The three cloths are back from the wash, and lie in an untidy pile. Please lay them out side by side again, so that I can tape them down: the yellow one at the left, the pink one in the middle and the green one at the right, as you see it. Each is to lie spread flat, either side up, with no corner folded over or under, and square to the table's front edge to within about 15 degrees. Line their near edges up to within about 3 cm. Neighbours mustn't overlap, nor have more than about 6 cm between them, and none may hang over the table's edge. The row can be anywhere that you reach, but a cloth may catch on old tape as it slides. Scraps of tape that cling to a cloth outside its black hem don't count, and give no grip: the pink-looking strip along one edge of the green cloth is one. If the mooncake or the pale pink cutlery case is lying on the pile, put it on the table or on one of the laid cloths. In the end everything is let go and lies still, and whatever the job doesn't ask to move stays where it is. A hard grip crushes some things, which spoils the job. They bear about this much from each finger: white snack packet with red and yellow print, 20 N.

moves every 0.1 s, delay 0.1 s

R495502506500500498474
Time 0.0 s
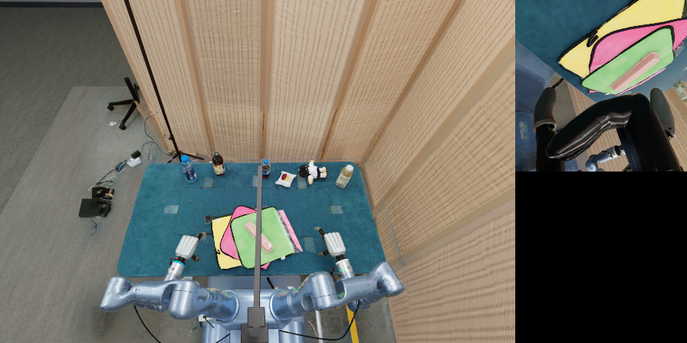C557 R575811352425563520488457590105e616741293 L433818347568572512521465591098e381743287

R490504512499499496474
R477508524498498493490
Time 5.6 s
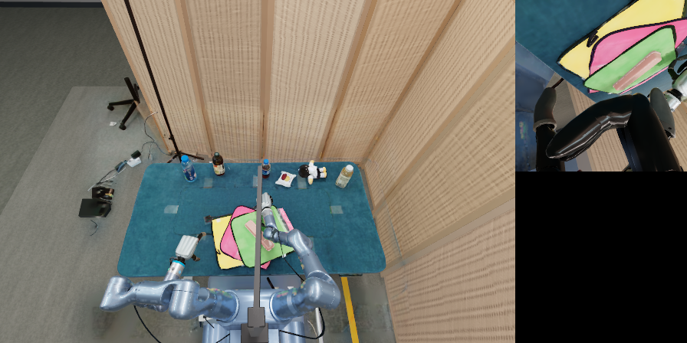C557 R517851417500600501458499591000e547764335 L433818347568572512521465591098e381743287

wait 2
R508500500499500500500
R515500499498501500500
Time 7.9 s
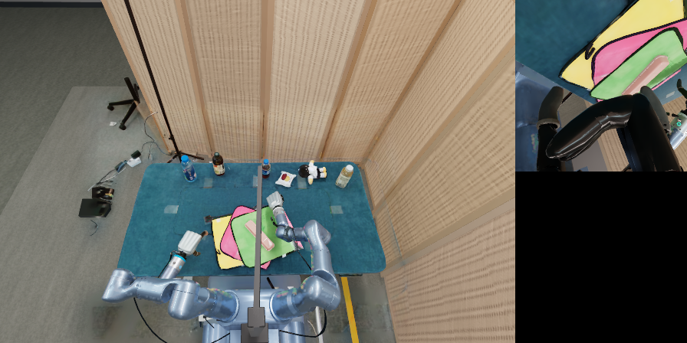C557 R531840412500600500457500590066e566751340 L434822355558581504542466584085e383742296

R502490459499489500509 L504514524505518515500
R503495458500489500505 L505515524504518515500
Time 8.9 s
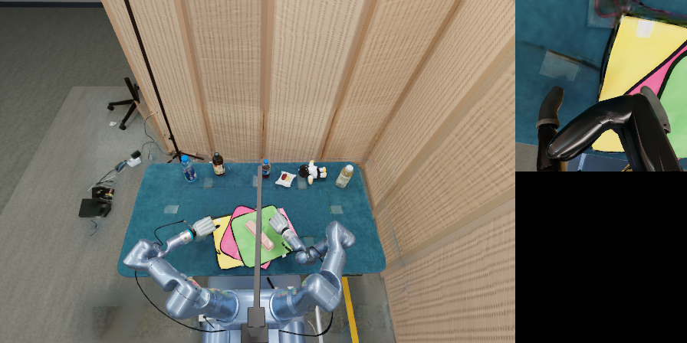C557 R533837381500600500433500574070e584746335 L437838377510599498591491540085e395744320

L501524505502510509500
L503520501500503503500
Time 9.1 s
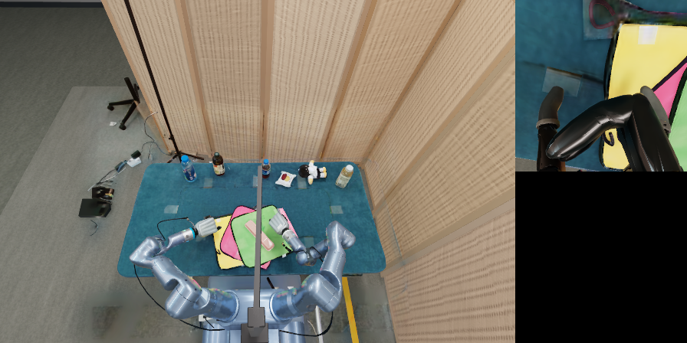C557 R533837381500600500432500574071e584746335 L437844379500600500596500529085e399748323

L502513500
L501507499
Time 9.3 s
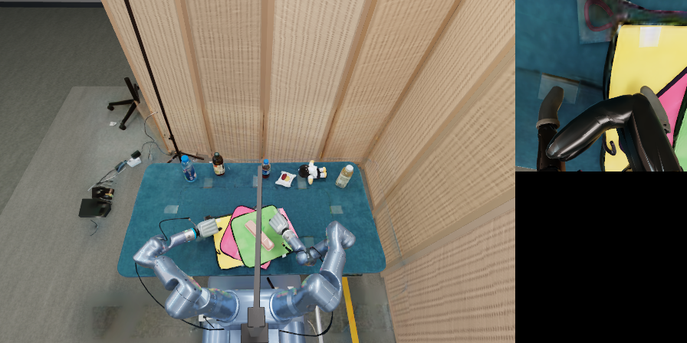C557 R533837381500600500432500574071e584746335 L438847379499600500596501529085e401751323

L501502499
L501500499
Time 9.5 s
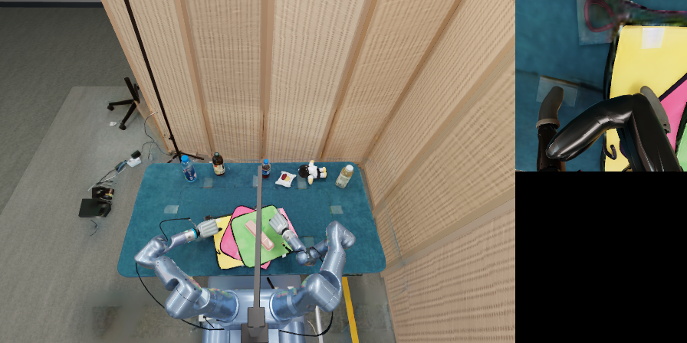C557 R533837381500600500432500574071e584746335 L438848379499600500596501529084e401752323

L501500499
L501500499
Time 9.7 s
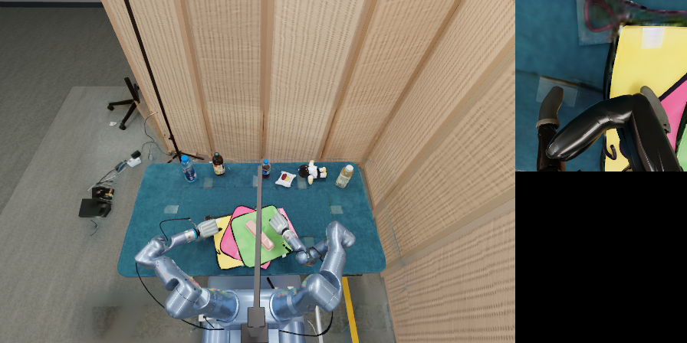C557 R533837381500600500432500574071e584746335 L437848379499600500596501529084e401752323

L502500498
hold
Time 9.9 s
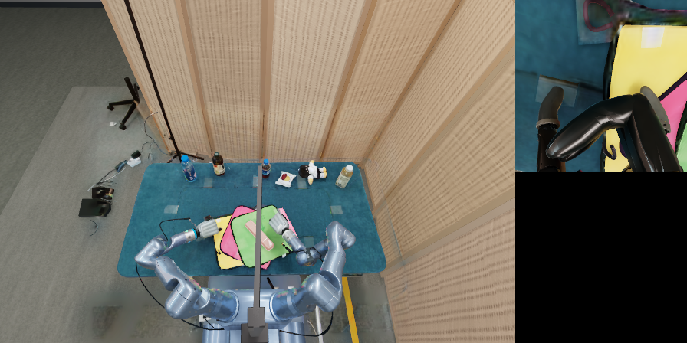C557 R533837381500600500432500574071e584746335 L438848379499600500596501529084e401752323

hold
hold
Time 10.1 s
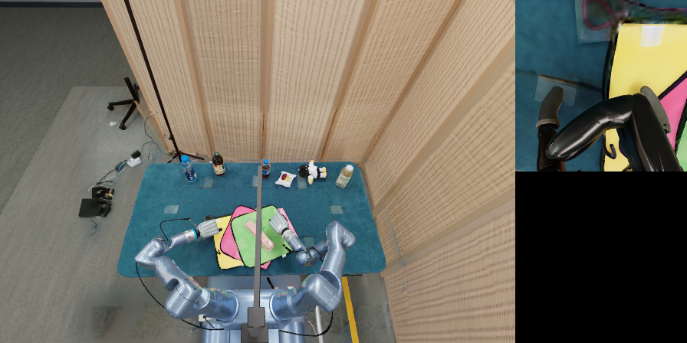C557 R533837381500600500432500574071e584746335 L438848379499600500596501529084e401752323

hold
L500503500
L500505500501500499500
L500505499
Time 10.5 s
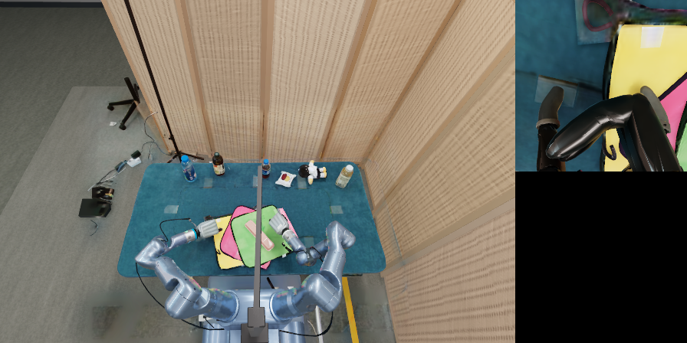C557 R533837381500600500432500574071e584746335 L438848379500600500596500529084e401753323

L501505499
L501506500
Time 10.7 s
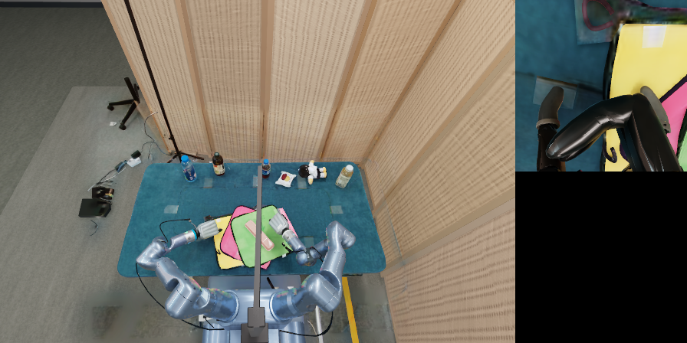C557 R533837381500600500432500574071e584746335 L438849379500600501596500529084e402755322

L501505499
L500505499
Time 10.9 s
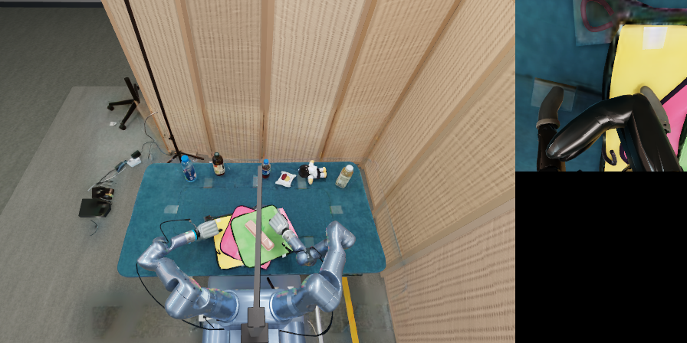C557 R533837381500600500432500574071e584746335 L438851379500600501596500529084e403756322

L500506500
L500505500
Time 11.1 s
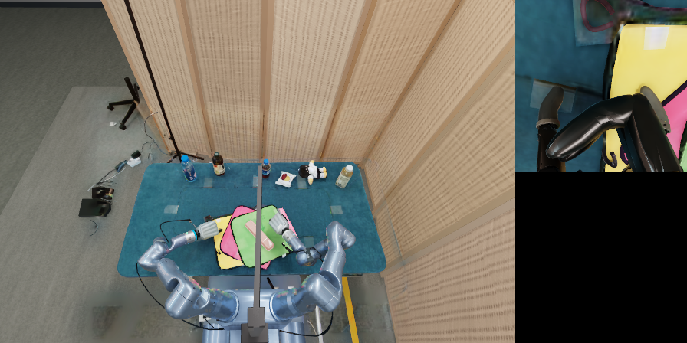C557 R533837381500600500432500574071e584746335 L438851379500600501596499529084e403757322

L500500500
L500500500
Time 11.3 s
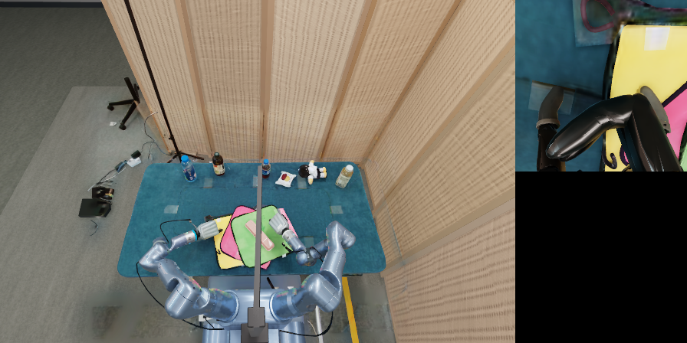C557 R533837381500600500432500574071e584746335 L438851379501600501596499529084e403758321

hold
L498502502
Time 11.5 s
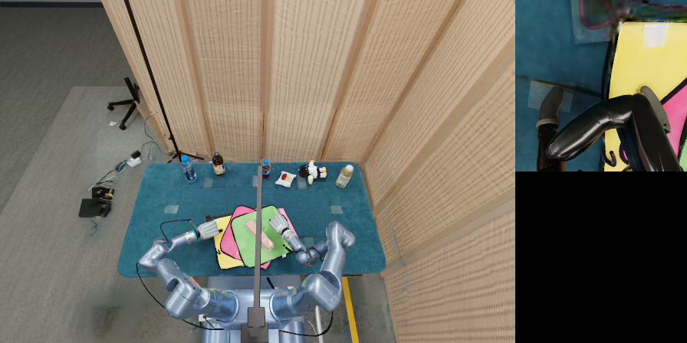C557 R533837381500600500432500574071e584746335 L438851379501600501596498528084e403758321

L498502501
hold
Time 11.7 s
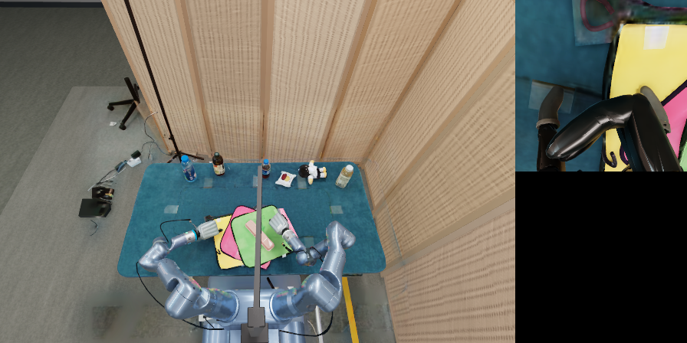C557 R533837381500600500432500574071e584746335 L438851379501600501596499529084e403758322

L500502500500500500460
L499503501501500500460
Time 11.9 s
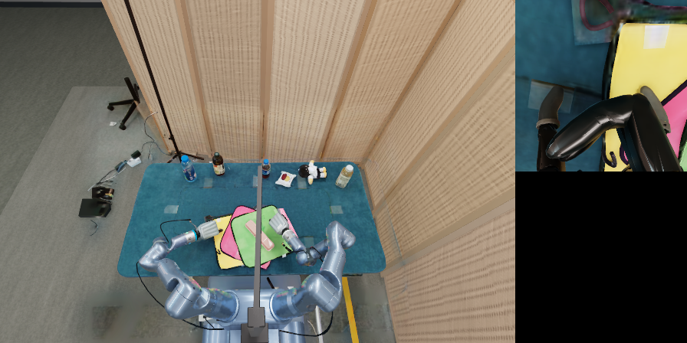C557 R533837381500600500432500574071e584746335 L438851379501600501596499529062e404758321

L499504500500500500460
L500503499500500500462
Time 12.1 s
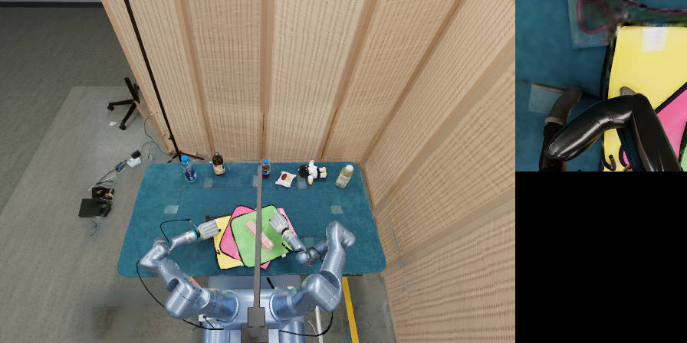C557 R533837381500600500432500574071e584746335 L438852380501600501596499529030e404759321

L500503499500500500474
L500503499
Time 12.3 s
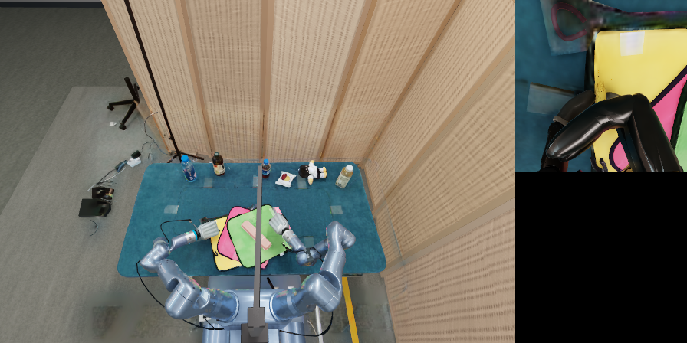C557 R533837381500600500432500574071e584746335 L438853379500600501596499528008e404760321

L500503499
L501503500
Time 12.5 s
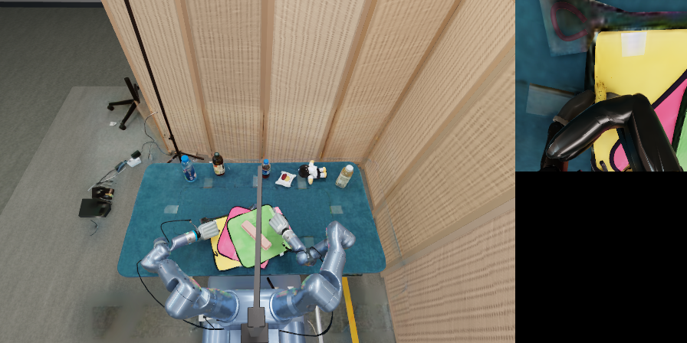C557 R533837381500600500432500574071e584746335 L438854379500600501596500529008e405761321

L501502500
L501502499
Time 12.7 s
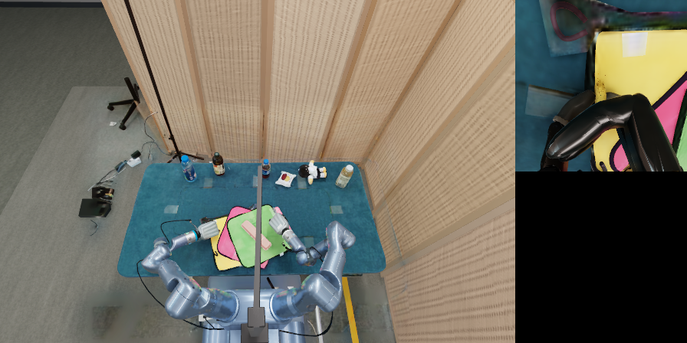C557 R533837381500600500432500574071e584746335 L438854380501600501596499529008e405761321

L500499498
L500496498
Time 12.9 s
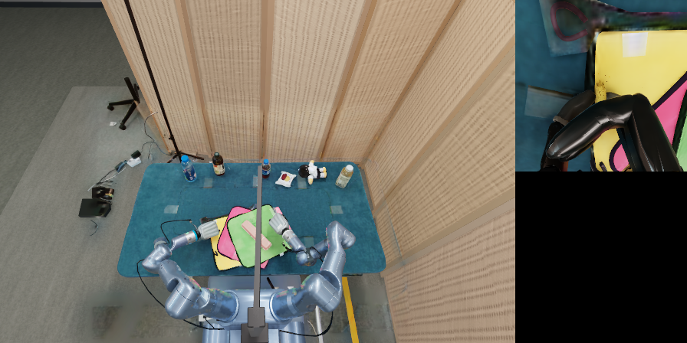C557 R533837381500600500432500574071e584746335 L438854380501600501596499529008e405761321

L500493499
L499491501
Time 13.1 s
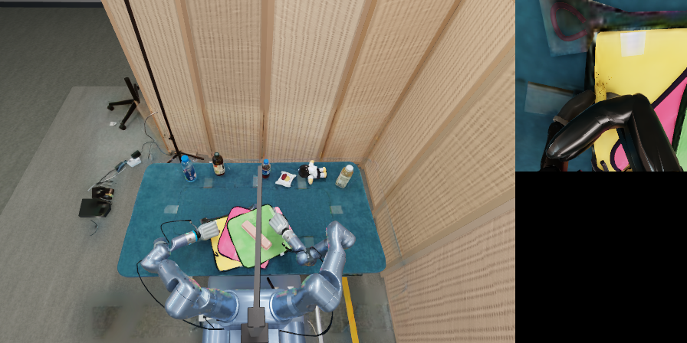C557 R533837381500600500432500574071e584746335 L438853379501600501596499528008e404760321

L499494502
L498498502
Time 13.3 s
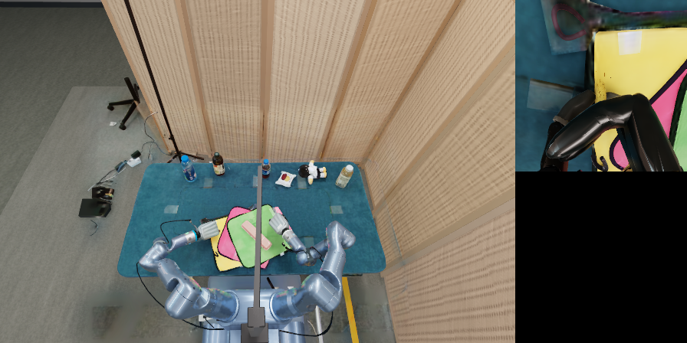C557 R533837381500600500432500574071e584746335 L438851379501600501596499528008e403758322

L499500502
hold
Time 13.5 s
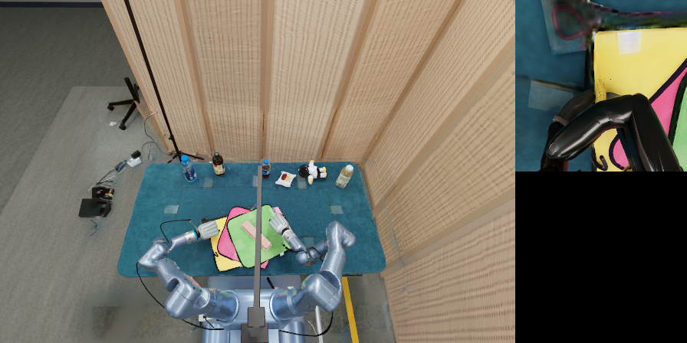C557 R533837381500600500432500574071e584746335 L438851379501600501596499528008e403758322

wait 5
L497500500500498500498
L494500500499497501498
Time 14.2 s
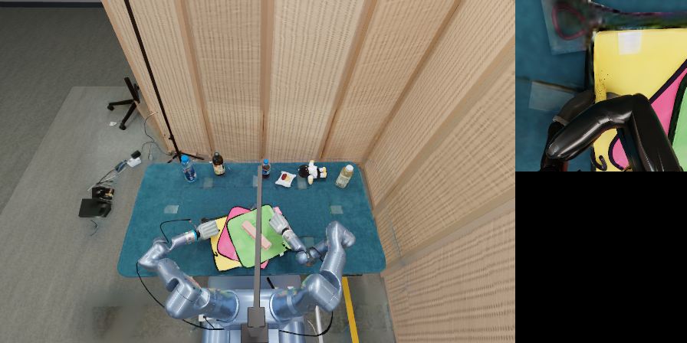C557 R533837381500600500432500574071e584746335 L438851379501600501596499529008e403757322

L489499497499494501498
L486499497500492501498
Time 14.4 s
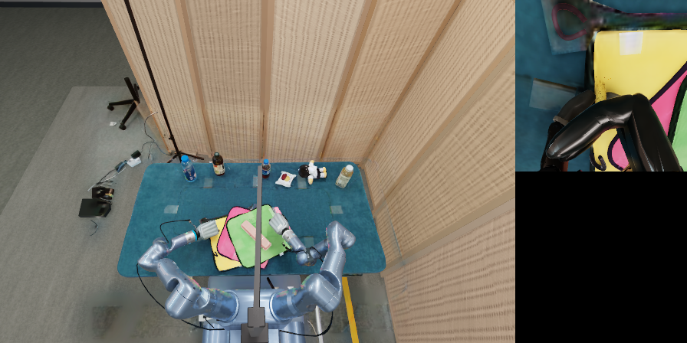C557 R533837381500600500432500574071e584746335 L437851379500600501595500532008e402756321

L484500493500489500498
L484500492500487500498
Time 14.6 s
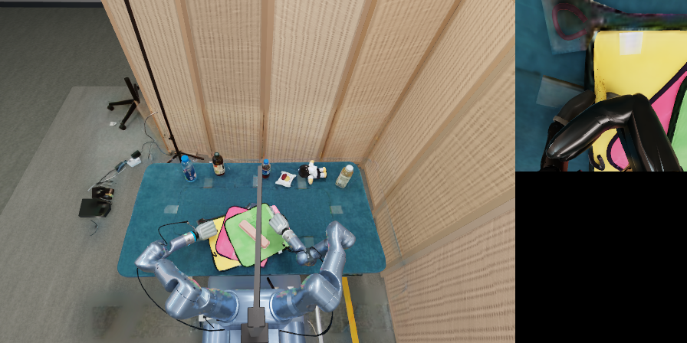C557 R533837381500600500432500574071e584746335 L434851378500600501592500538008e399754319

L484500491499487499498
L485500492499487499498
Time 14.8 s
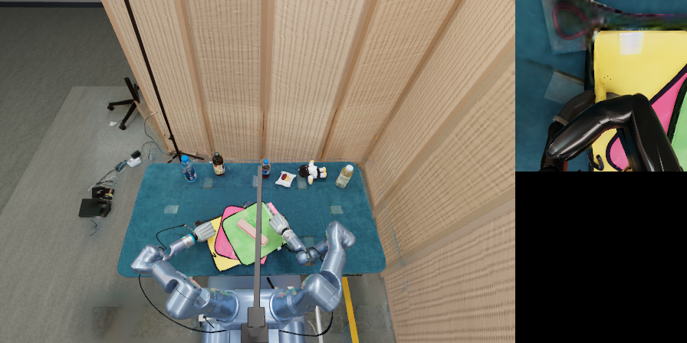C557 R533837381500600500432500574071e584746335 L432851376500600501589500545008e397754317

L487500495500489500498
L489500496499491500498
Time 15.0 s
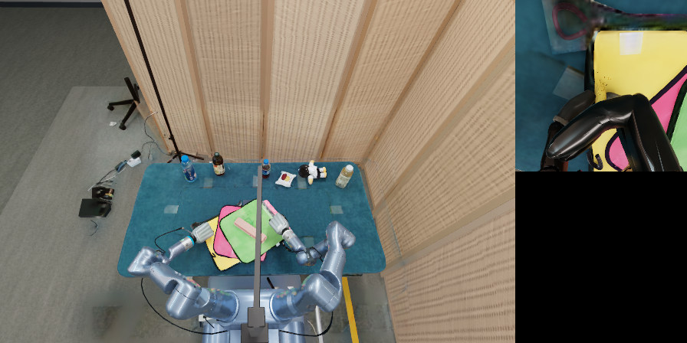C557 R533837381500600500432500574071e584746335 L429851374500600501586500552008e395753315

L491500498500494500498
L492500499500496500498
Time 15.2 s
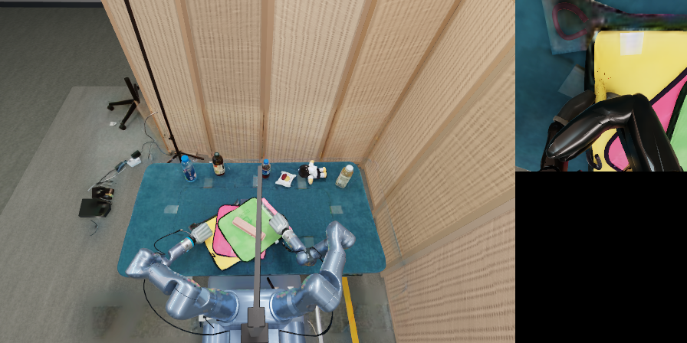C557 R533837381500600500432500574071e584746335 L427851374500600500582500557008e393753313

L495500499
L498499500
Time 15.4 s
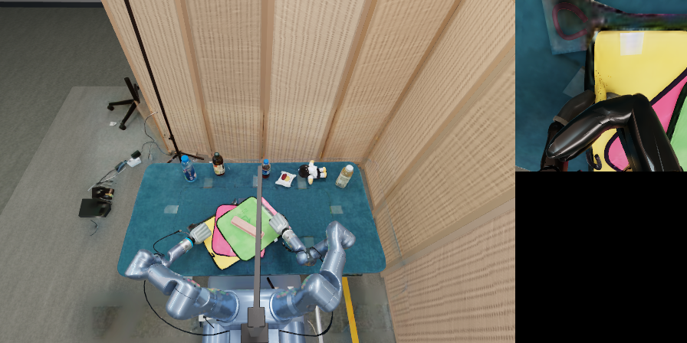C557 R533837381500600500432500574071e584746335 L427851374500600500581500558008e393753313

hold
hold
